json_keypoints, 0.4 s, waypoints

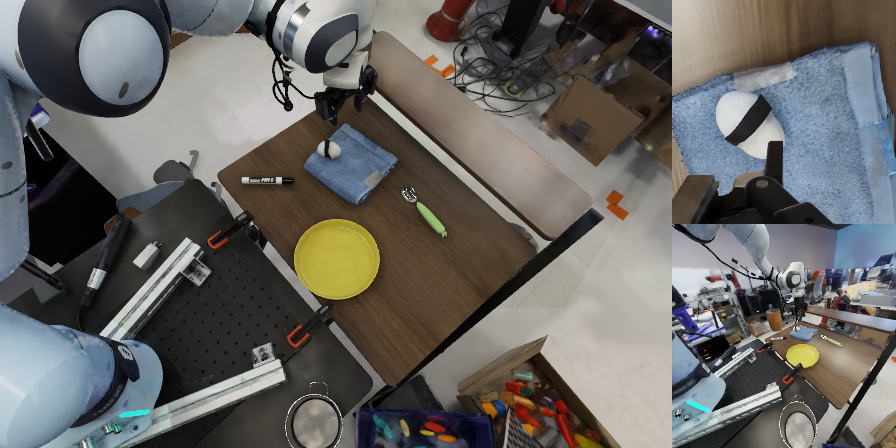R 654 184 88, 1 1 -100, 100 -7 1, 66. Camera 245 -275 821, 27 33 -91, 77 -64 0
{"arm": {"points": [653.0, 182.3, 208.0, 611.4, 186.8, 87.7, 696.8, 180.7, 88.3]}}

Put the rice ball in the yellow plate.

{"arm": {"points": [660.4, 186.5, 198.2, 617.7, 189.1, 78.1, 703.3, 184.0, 78.2]}}
